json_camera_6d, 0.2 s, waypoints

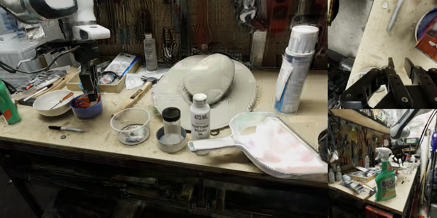R -219 -40 702, 5 93 36, -11 -35 93, 26. Camera 449, -8 -83 -56
{"arm": {"position": [-0.219, -0.040, 0.702], "rotation": [-0.993, 0.089, -0.080, -0.106, -0.351, 0.930], "gripper": 0.026}}

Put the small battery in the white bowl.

{"arm": {"position": [-0.184, -0.029, 0.692], "rotation": [-0.996, 0.087, -0.035, -0.060, -0.311, 0.949], "gripper": 0.026}}
